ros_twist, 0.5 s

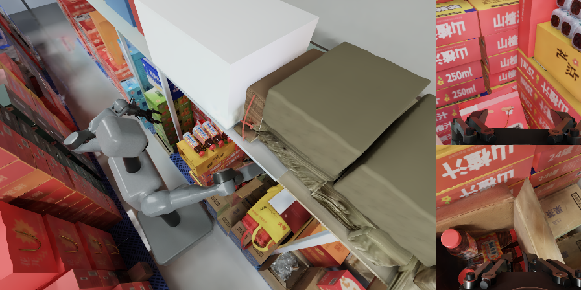R 654 -197 440, 10 33 -94, 95 -31 -1, 18. L 296 451 643, 76 -31 -57, -37 -93 1, 89. Camera 97 -615 1795, 30 46 -84, 83 -56 0

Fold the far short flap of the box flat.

right_twist: {linear: {x: 0.130, y: 0.003, z: 0.086}, angular: {x: 0.10, y: -0.07, z: -0.25}}
right_gripper: {position: 0.000}
left_twist: {linear: {x: 0.000, y: 0.000, z: 0.000}, angular: {x: 0.00, y: 0.00, z: 0.00}}
left_gripper: {position: 0.089}
